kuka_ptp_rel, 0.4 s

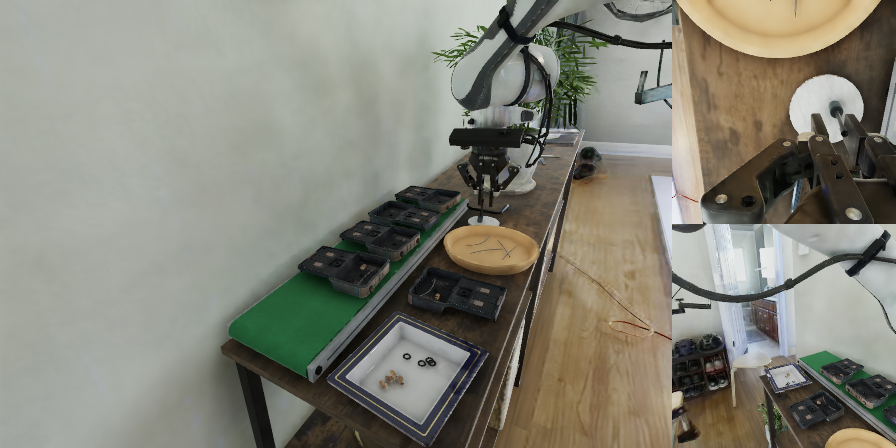R joints -14 42 -22 -93 19 131 45, 569 -371 62, -4 1 -100, 100 1 -4, 20. Camera 380 463 390, 55 -73 -42, -82 -57 -7

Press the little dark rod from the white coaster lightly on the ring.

PTP_REL {A1 -0.20, A2 0.02, A3 0.18, A4 0.08, A5 0.03, A6 -0.02, A7 -0.04}
GRIP(20.0)
